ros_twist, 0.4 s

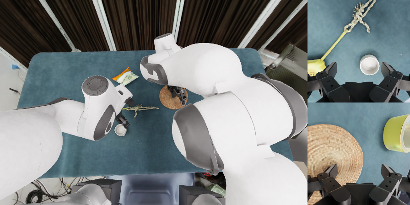R 491 -113 38, -47 -32 -82, -69 -46 57, 85. L 358 166 97, 2 2 -100, -65 -76 -3, 85. Camera 157 -11 818, 37 3 -93, 8 -100 0

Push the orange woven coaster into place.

right_twist: {linear: {x: -0.036, y: -0.008, z: -0.004}, angular: {x: 0.00, y: 0.00, z: 0.00}}
right_gripper: {position: 0.085}
left_twist: {linear: {x: 0.117, y: 0.009, z: -0.007}, angular: {x: -0.02, y: 0.01, z: 0.00}}
left_gripper: {position: 0.085}
